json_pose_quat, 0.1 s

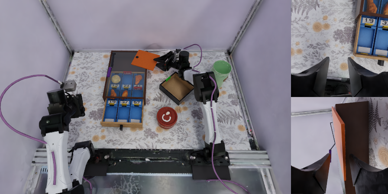R 586 -45 89, 56 81 -18, -11 -14 -98, 40. L 184 335 220, 71 6 -71, 10 -100 1, 38. Camera -174 -3 966, 49 3 -87, 1 -100 -2
{"right": {"position": [0.586, -0.045, 0.089], "rotation": [0.611, -0.733, 0.234, -0.188], "gripper": 0.040}, "left": {"position": [0.184, 0.335, 0.220], "rotation": [0.013, -0.922, -0.047, -0.383], "gripper": 0.038}}

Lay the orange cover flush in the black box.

{"right": {"position": [0.588, -0.042, 0.083], "rotation": [0.612, -0.730, 0.239, -0.188]}, "left": {"position": [0.184, 0.335, 0.221], "rotation": [0.012, -0.922, -0.046, -0.383]}}
